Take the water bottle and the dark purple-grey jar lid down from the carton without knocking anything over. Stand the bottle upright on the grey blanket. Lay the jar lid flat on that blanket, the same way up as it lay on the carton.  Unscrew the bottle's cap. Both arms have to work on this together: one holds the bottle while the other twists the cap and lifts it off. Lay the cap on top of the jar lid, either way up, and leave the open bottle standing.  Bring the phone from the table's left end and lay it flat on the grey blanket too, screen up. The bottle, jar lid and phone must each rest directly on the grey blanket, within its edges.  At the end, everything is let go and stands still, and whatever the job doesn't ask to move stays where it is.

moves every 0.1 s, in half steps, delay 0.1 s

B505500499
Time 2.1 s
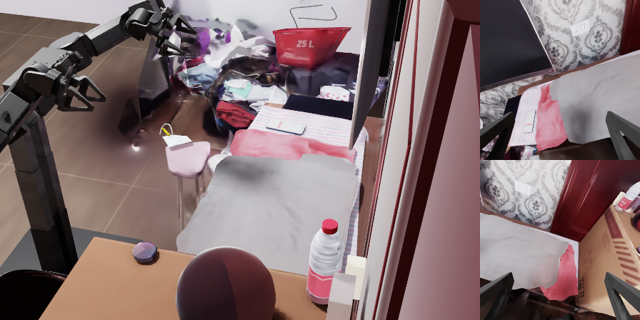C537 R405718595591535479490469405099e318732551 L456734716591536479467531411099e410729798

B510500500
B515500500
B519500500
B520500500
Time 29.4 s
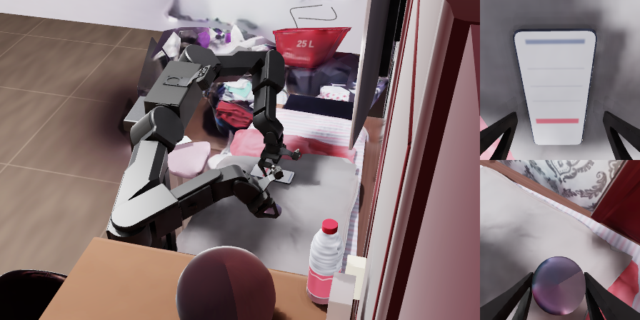C537 R523797580560577519533497406053e431759525 L527860705498600501464500407093e529776768

R522528555504484499490 L505466503500510498500
R521532542502494502490 L498472500500514500495
R527536549500496500490 L504470499502522500495
R531544577506490501490 L512462497500524498500
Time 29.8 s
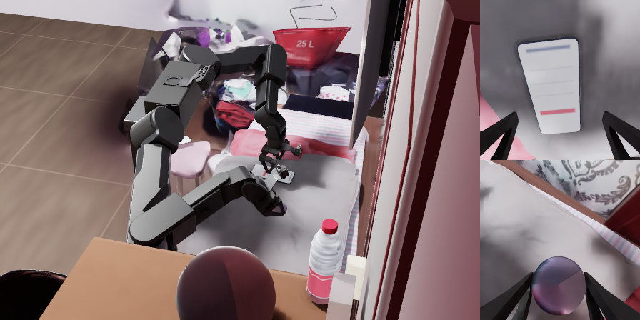C537 R529805590559577524539498408053e442771526 L529852704499600500453500412088e531769767

R521528559504490499490 L508472498500516498500
R521528549e548556522 L504474501502516500500
R527534551e557566529 L504472499502520500500
R529548580507498503490 L513464495500522498500e497468507
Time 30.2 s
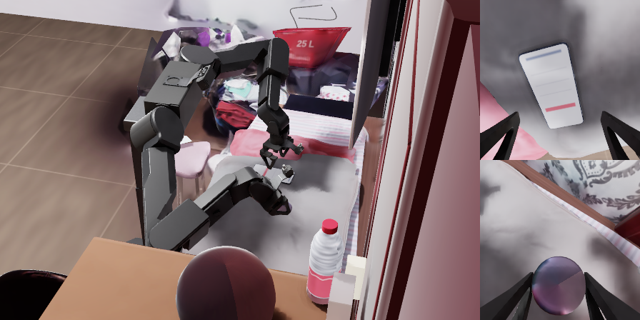C537 R533811599559577525541498409053e452781530 L532847703500600500441500419088e532763767

R519532557 L505474497500516500500
R516532554 L506476501500514500494
R522536555 L512468499500520498494
R525546578 L520464498499522496500
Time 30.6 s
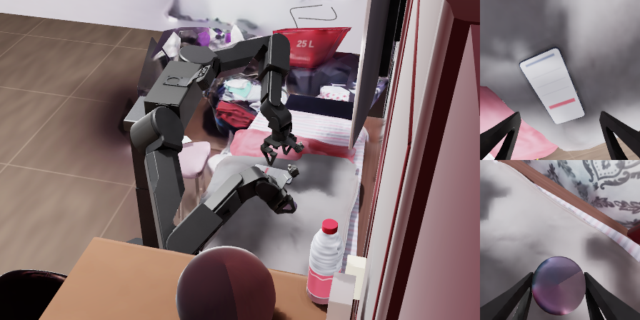C537 R538818607559577524540498408053e462790535 L533842701499600500430499429082e532758767

R515532560504496501490 L511478504502512498500
R515532550 L511478506502512498500
R522536555 L511474502502520500500
R525546578e550562561 L520464500502520498500e490480512
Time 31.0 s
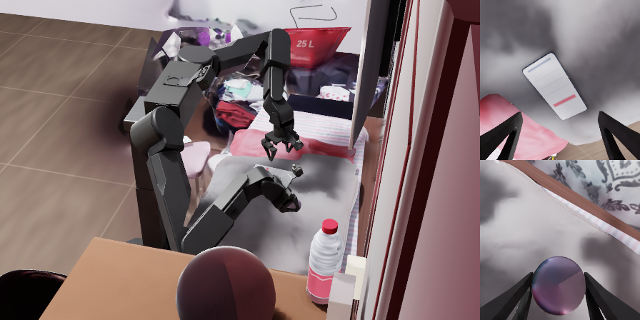C537 R542824616559577524540498408053e470798542 L534837699498600499420498440082e532754767

R515532562e533550548 L519478504502510498500e490492512
R514534554 L520478500499510496493
R522534555500502500490 L516474501502518500493
R524542575 L524466499502520498500
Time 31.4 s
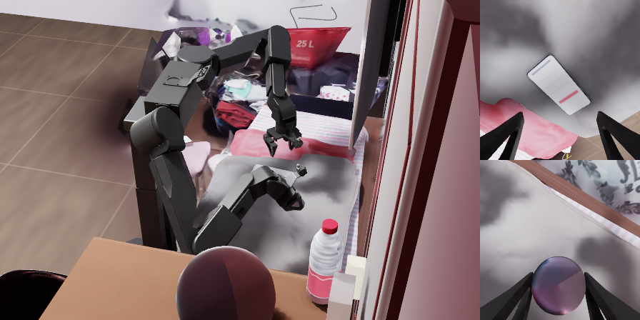C537 R545830624559577524540499408053e475805549 L535833698498600500414498449077e532751767

R512530567 L525474501499510496500
R514532554 L520476498499510496500
R522534555 L518472498500518498500
R523544577 L523464495499520496500
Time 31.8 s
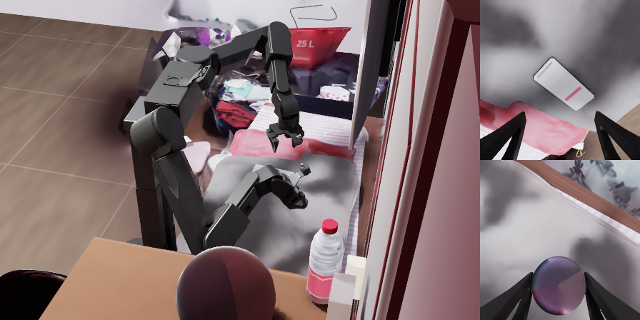C537 R550838634559577524539499408053e482811559 L537828697498600500407498464075e531747768

R512530563e520534555 L522474497501510496500
R514530554e515532552 L520474498502512498494
R519536559502502500490 L517470494500520500494
R528538574 L525462491499520496500
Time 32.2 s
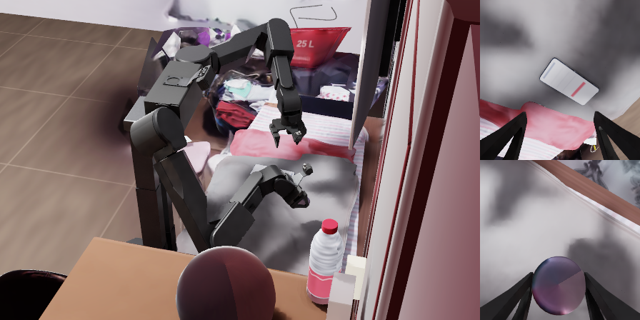C537 R552844643558577524540499408053e485816567 L539824697498600501404498474071e531744768

R515524560 L521474491499512496500e501468487
R512530555 L519474492500512498500e503466485
R518534557 L518472496502520500500
R522544575 L519468494502520498500
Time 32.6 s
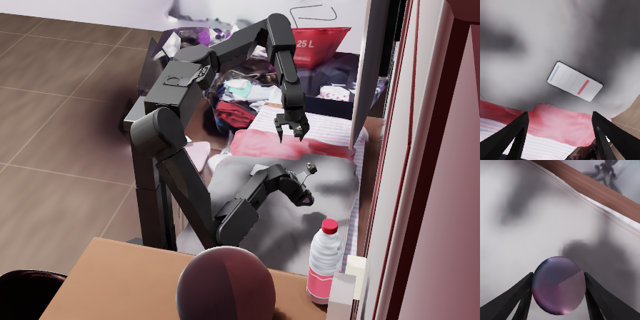C537 R558851653559577524538500407053e489820577 L543817695499600499401499489069e531738766

R512528563 L518478496502512498500
R509536543 L515476493500512498493
R509542533 L515476493500516500493
R505550534 L519470492500514498500e501470485
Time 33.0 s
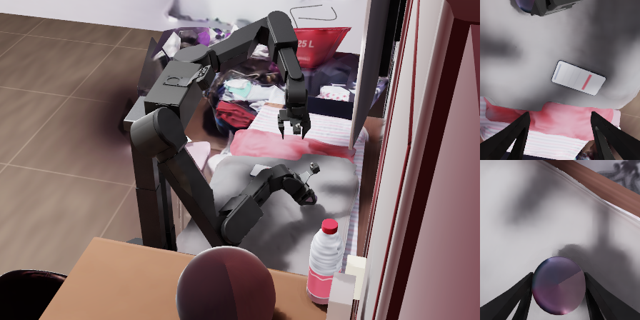C537 R561858660560576524538500407053e491823585 L544814694498600500400498501061e531735765

R501540541e495522542 L519474492502510498500e501470485
R503526534500500500490e498518537 L514480497502510498500
R500514527 L506494499
R504500518 L508490500502506500500
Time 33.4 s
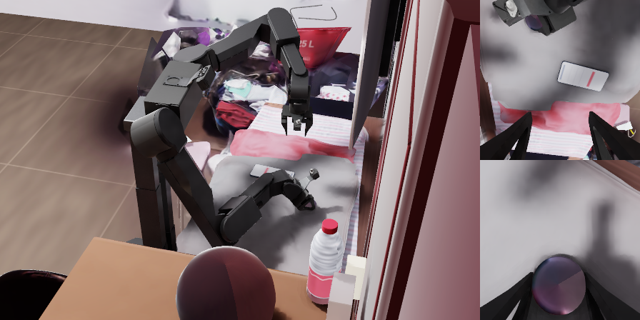C537 R560866664558578524538500408053e490826589 L546810693500600500400500508061e531732763

R503498516 L510484498502510500500
R501500514 L513478493500510498500
R501502514 L513480495500508498500
R501504514 L511482496500508498500
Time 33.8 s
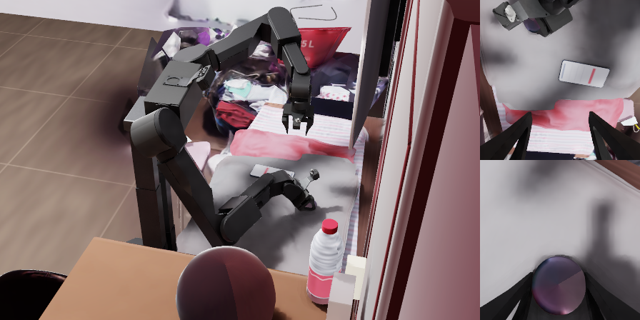C537 R561866664559577524538499408053e490826590 L547808692499600501401499515061e531731762

R499506515 L513480493500508498500e499478488
R499508513 L511482494500508498500e499476486
R497506513 L510488498
R497506513 L504498501
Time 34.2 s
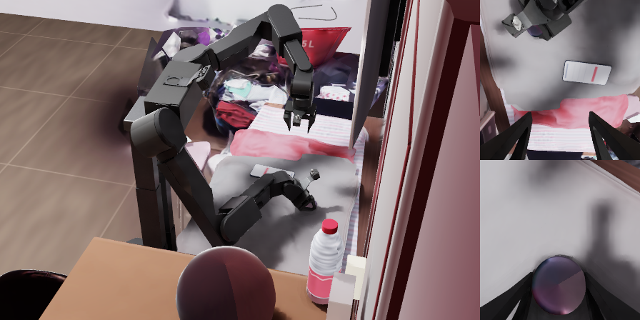C537 R561866664560577524538499408053e490826590 L549805691500600500402500521061e531728761

R497506513
R497506513
R496504511
R496504509
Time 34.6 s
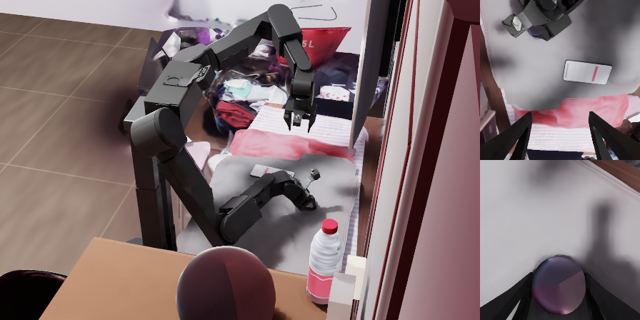C537 R562866664560577524538500407053e490826590 L549805691500600500402500521061e531728761

R496502509
R498502509
R497502507
R497502507
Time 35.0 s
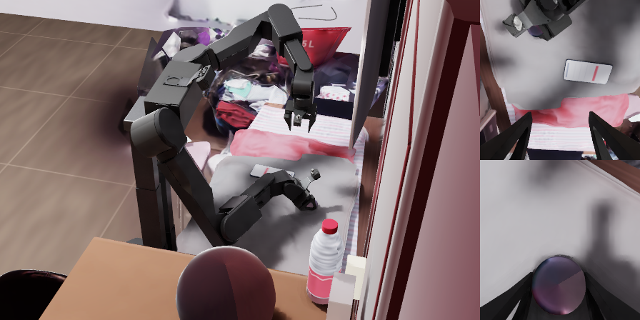C537 R562866665560577524538500407053e490826591 L549805691500600500402500521061e531727760

R497502505
R495502505
R497502505500498500528
R497502505500498500528
R497502503500498500525
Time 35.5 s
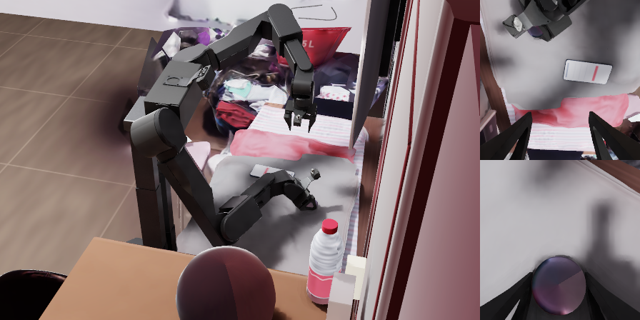C537 R562866665560576524538499407073e490826591 L549805691500600500402500521061e531727760

R495502503500498502507
R495502503
R495502503
R497502503
R498474498
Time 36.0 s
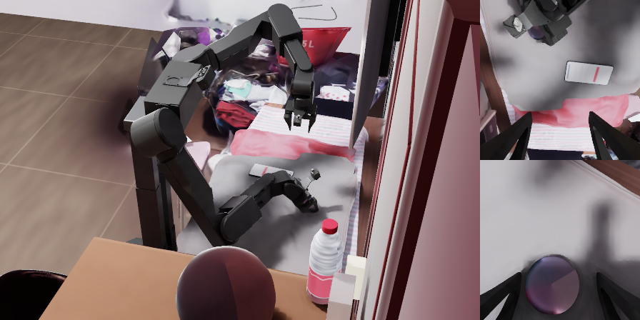C537 R562866665560576524538499408079e490826591 L549805691500600500402500521061e531727760

R497448495
R508418459498506492500
R525390425498512482500
R536384390497516476500
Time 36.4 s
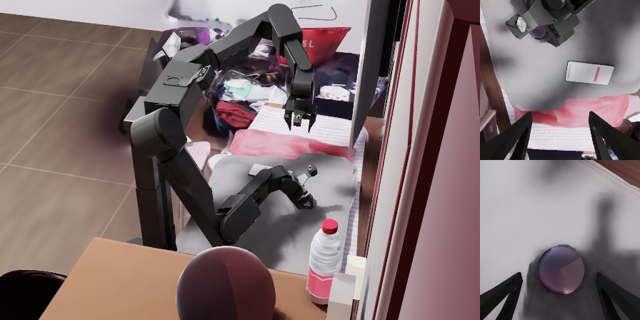C537 R558861664556579523537501407080e489825588 L549805691500600500402500521061e531727760

R538386381497516476500
R532390383497516478500
R532388383497518476500e480470429
R532386383497518476500e477470431
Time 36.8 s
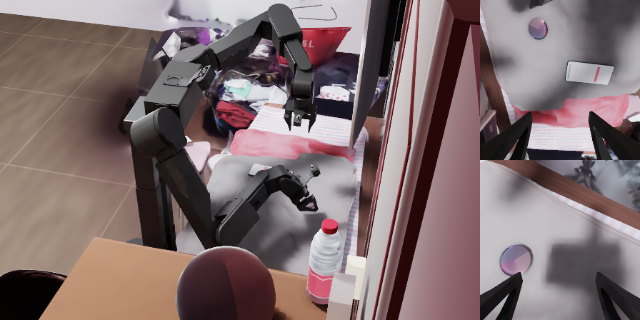C537 R560847643565575514528495404080e487820575 L549805691500600500402500521061e531727760

R526392384497518478500
R522396383495516478500
R527388378495518477500
R527382380495518477500
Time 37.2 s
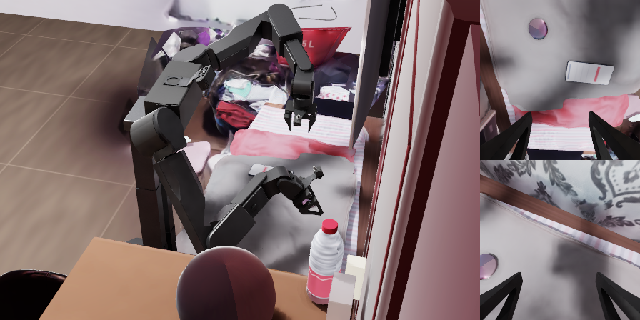C537 R563831621573569504515489402080e481814562 L549805691500600500402500521061e531727760

R522386383495518477500
R518386384495518477500e473456442
R514386383495518478500e470456445
R512384385497518476500
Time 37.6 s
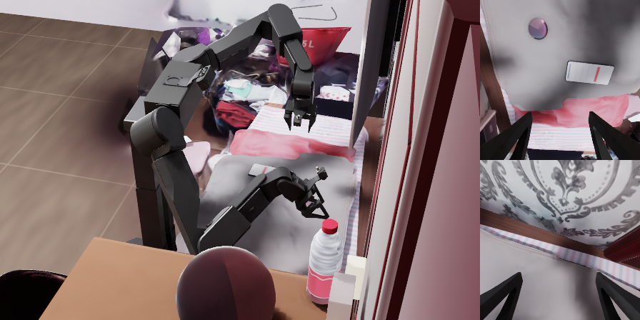C537 R564819603577563495505486401080e477808553 L549805691500600500402500521061e531727760

R510382383495518477500
R505380382493518477500
R502378385493518477500
R498380386493518477500
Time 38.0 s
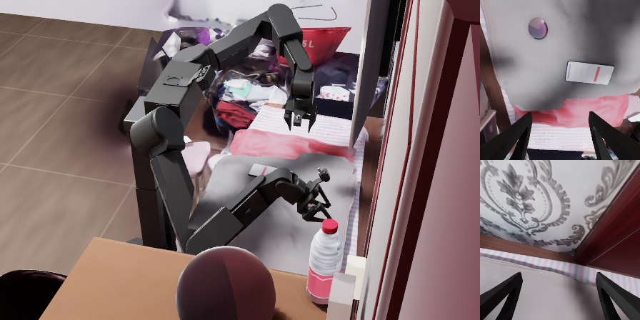C537 R565803580581557484492484402080e470799543 L549805691500600500402500521061e531727760

R496380388493518477500
R493384393491528475500
R492386395489538476500
R490394406489538478500
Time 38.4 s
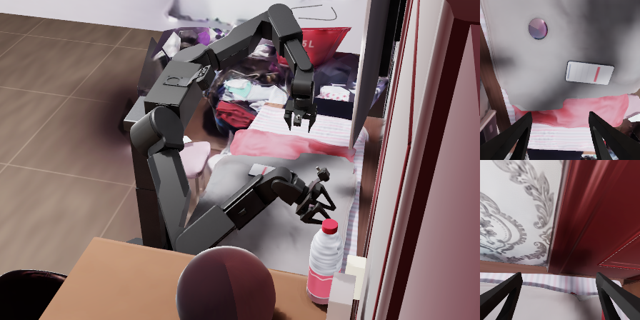C537 R563789564582548471477482404080e466793538 L549805691500600500402500521061e531727760

R489394402487540476500
R486398397487542478500
R484398399489540480500
R480398400489540480500
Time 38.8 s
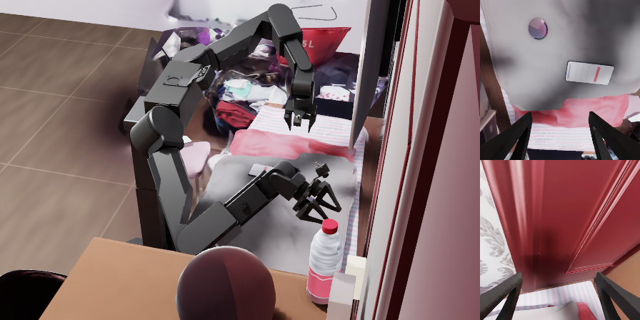C537 R561773545575536444448479417080e468787536 L549805691500600500402500521061e531727760

R476398399487542478500
R475398401487542478500
R473402402489542480500
R468398400489542480500
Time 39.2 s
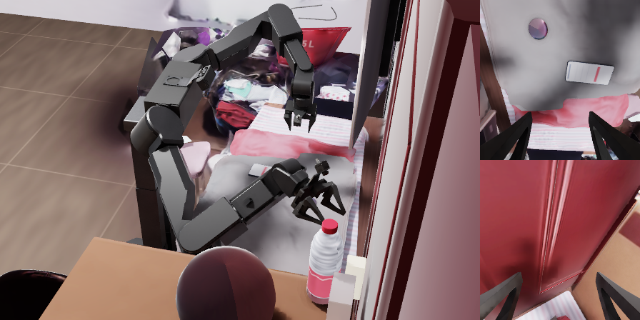C537 R558761531562525426428480433080e469782535 L549805691500600500402500521061e531727760

R466398401489542480500
R462398400489542480500
R462402402489542480500e519476502
R461402404489542480500e526480507
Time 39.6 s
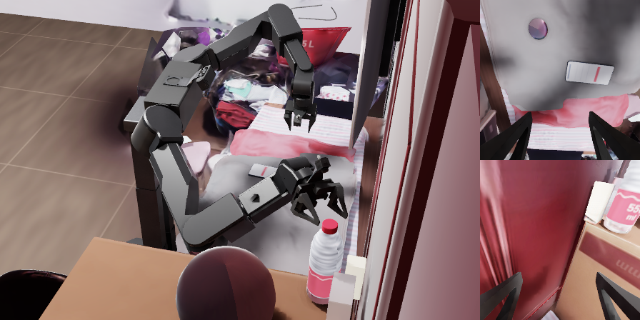C537 R552747514542514410412483456080e472776534 L549805691500600500402500521061e531727760

R464408408495540478500
R467402413493540479500
R462402410493540477500
R462408408493540479500e550464522
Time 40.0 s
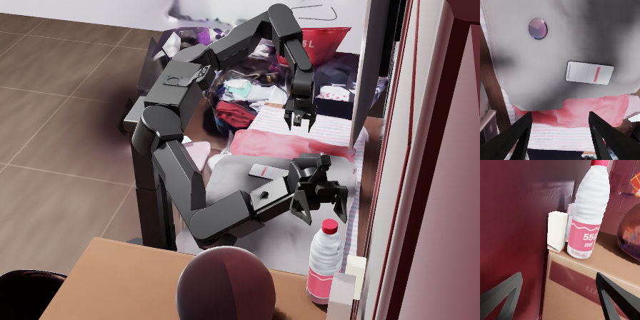C537 R546731495514503401401491486080e479770537 L549805691500600500402500521061e531727760

R460412410494542481500e557458527
R476450444502524483500
R482470473502510491500
R484480493499502494500
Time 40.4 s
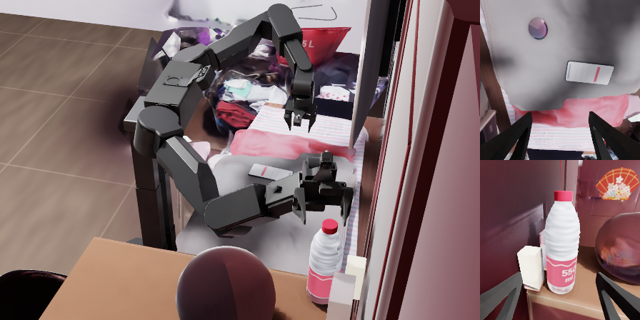C537 R543721485497500400400497503080e486766540 L549805691500600500402500521061e531727760

R487480495499502494500
R485480495499502494500
R485480495499502494500
R487484497
R491484498
R494486499
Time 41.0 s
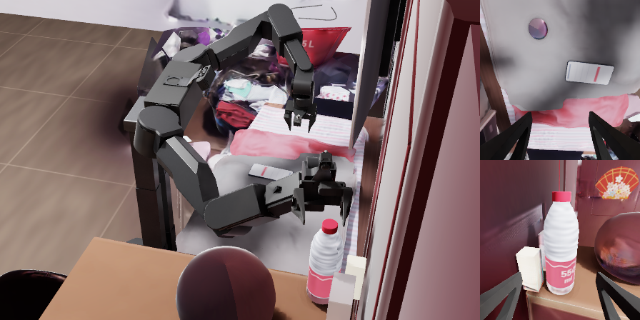C537 R542721485497500400400498503080e486765540 L549805691500600500402500521061e531727760

R494490499
hold
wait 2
R499500478
R499498455
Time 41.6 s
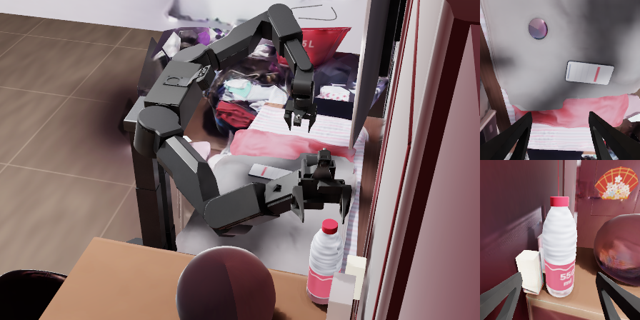C537 R542719484497499400400499503080e486765540 L549805691500600500402500521061e531727760

R497504439
R499508437
R500510441
R500512445506502501500
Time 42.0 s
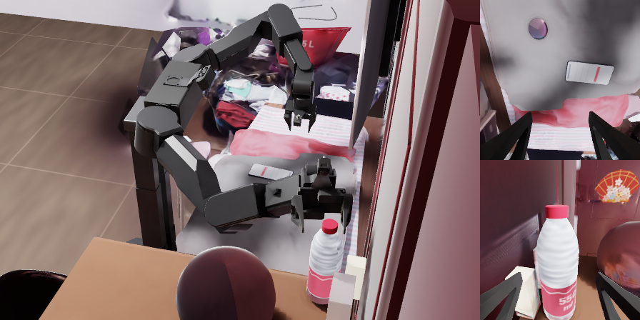C537 R541718472496497400400500504080e486761539 L549805691500600500402500521061e531727760

R504510450
R508510453
R511512467
R513516477
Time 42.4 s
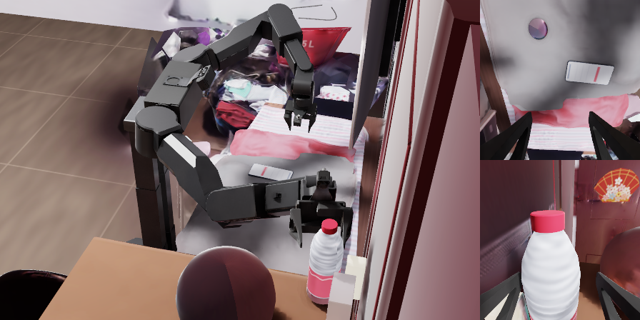C537 R539717462495498400400500505080e487757540 L549805691500600500402500521061e531727760

R512514479
R510512479
R510510490502498502460
R512510499502498502460
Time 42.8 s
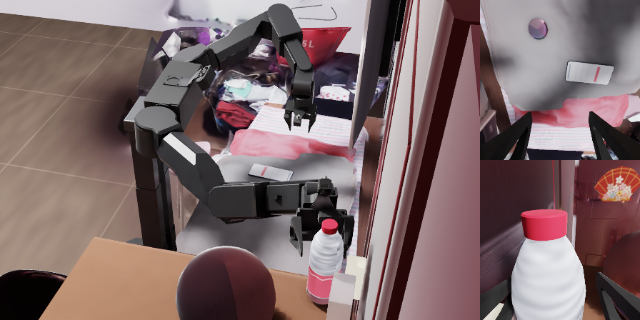C537 R540718458495498400400500505067e488755540 L549805691500600500402500521061e531727760

R511510504502498502460
R511510504502498502460
R511510504502498502460
R511508504502498500460
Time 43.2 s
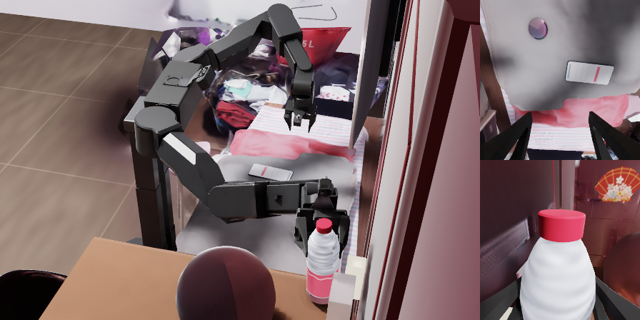C537 R539718458495498400400500505061e488755540 L549805691500600500402500521061e531727760

R511498506
R510488510
R509470514
R508454519
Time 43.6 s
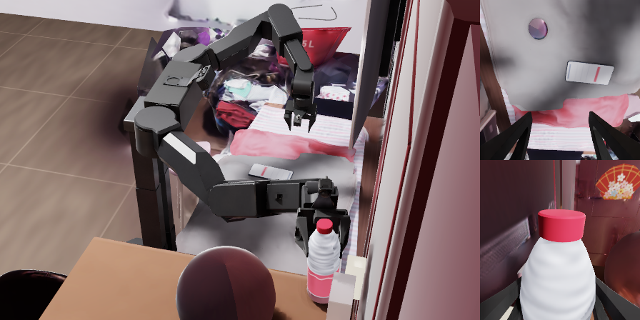C537 R540718458496502400400500504061e488753541 L549805691500600500402500521061e531727760

R505458515
R501462512494500499490
R498472509494500499490
R497476507494500499490
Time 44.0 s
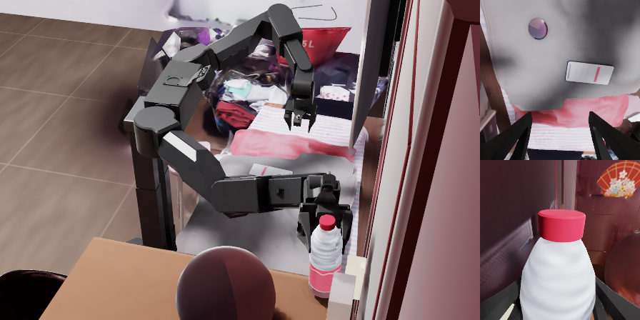C537 R541716459496504400400499504061e489751541 L549805691500600500402500521061e531727760

R498474509493500497490
R497474507493500497490
R499476506
R499480506
R501488506
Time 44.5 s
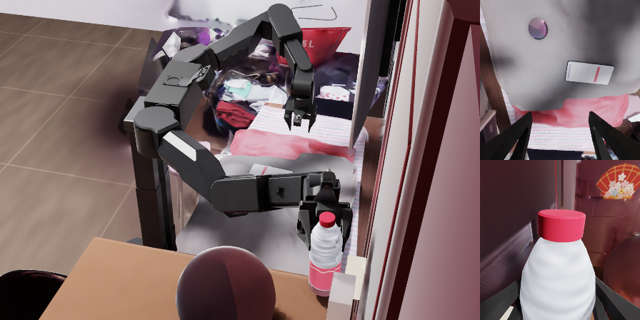C537 R540713459496501400400500504061e489751541 L549805691500600500402500521061e531727760

R501494504
R500498502
hold
hold
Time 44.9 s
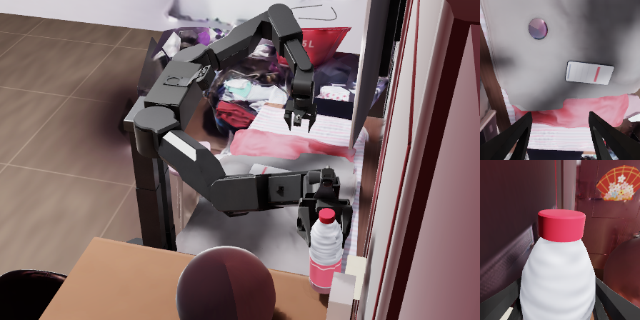C537 R541713460496501400400500504061e489751541 L549805691500600500402500521061e531727760

hold
R504500526500492502490
R505500550498482502490
R500494567491476504490
R487504562495478503490
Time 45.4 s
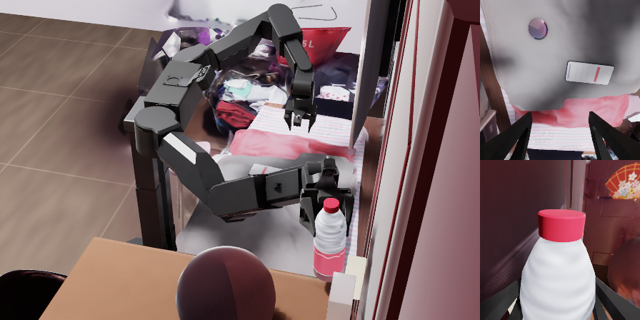C537 R544713470507503400400498493061e486756539 L549805691500600500402500521061e531727760

R485496563494478501490
R490494570494474501490
R493504571494474501490
R492510565495476503490
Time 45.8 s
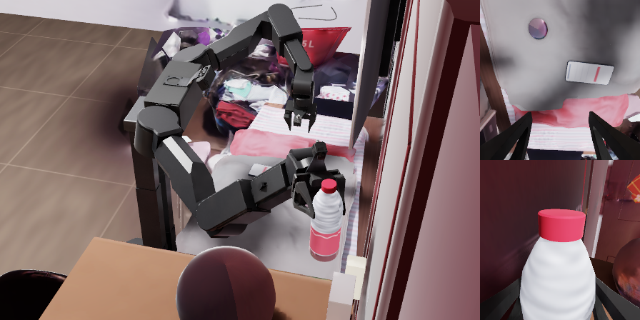C537 R544711485525500403403497475061e479765536 L549805691500600500402500521061e531727760

R493520563497474503490
R491524561498476500490
R484524559498478500490
R486518532498486502490
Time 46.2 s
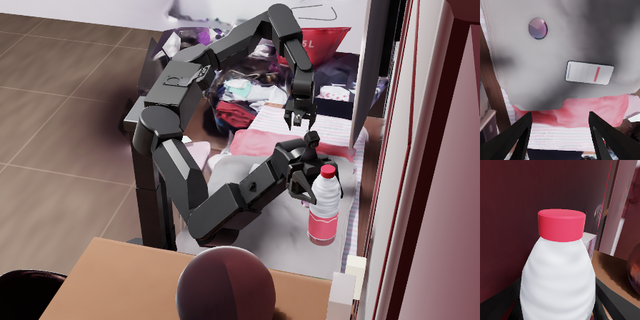C537 R546716499543500410410495457061e474771534 L549805691500600500402500521061e531727760

R485522528498488500490e479534498
R489536533502484500490e477542499
R494550550502478500490
R500540539500484502490
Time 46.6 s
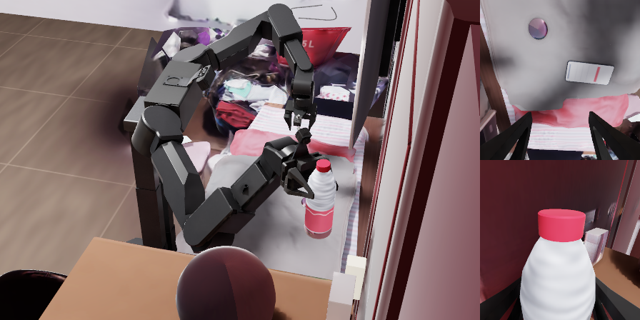C537 R547721509554499416416494446061e471776534 L549805691500600500402500521061e531727760

R493536532500486500490
R491538535502484500490
R494554546500480502490
R494544528500486502490
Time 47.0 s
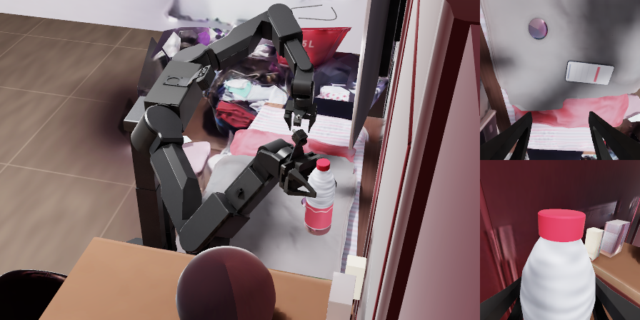C537 R548728519565500424425494435061e468782535 L549805691500600500402500521061e531727760

R489536527500488500490
R491536533500484498490
R493550544500480500490
R494544528501488504490
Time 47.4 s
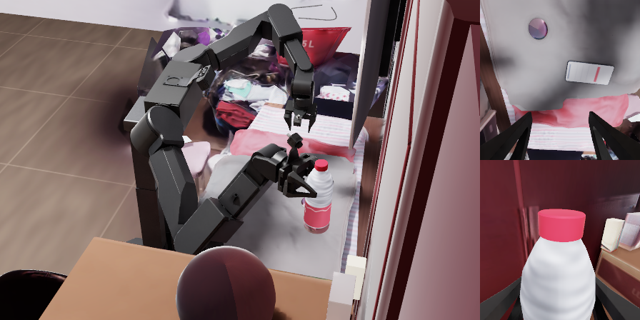C537 R549734527573499432432495427061e465788535 L549805691500600500402500521061e531727760

R494538528500488502490
R496538538502482500490
R496558550502478502490
R497546531500486502490
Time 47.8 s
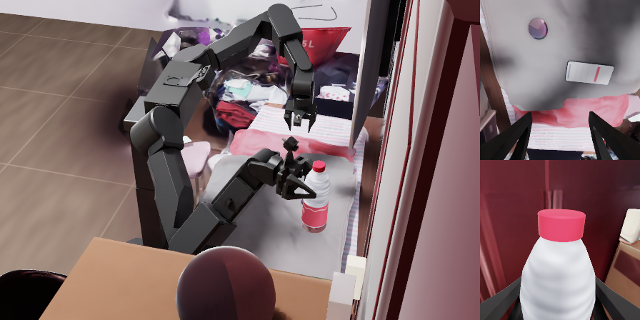C537 R549743537582499443443494418061e461793536 L549805691500600500402500521061e531727760

R497540533502486502490
R498540539502482500490
R497554552502478502490
R497550533503486503490
